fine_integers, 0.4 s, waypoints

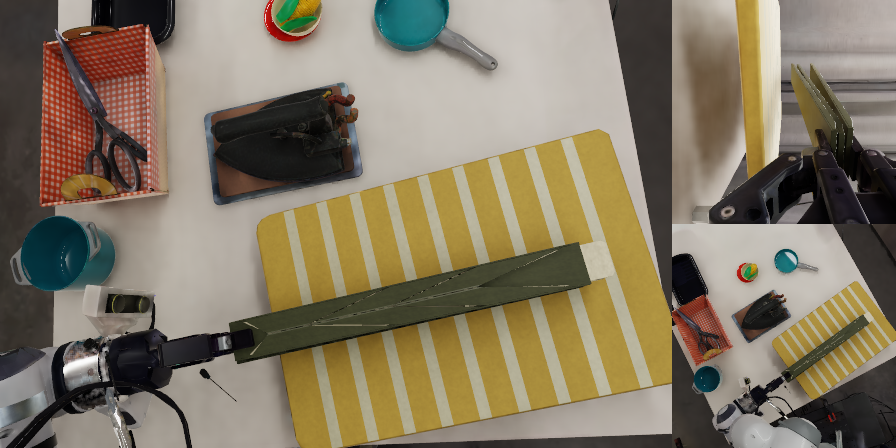R 405 13 151, 25 -97 0, 0 0 100, 16. Camera 441 -209 784, 16 18 -97, 3 -98 -18
40515,1342,15074,15635,1981,1950,1620

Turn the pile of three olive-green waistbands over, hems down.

40519,1366,15274,15587,1697,2228,42
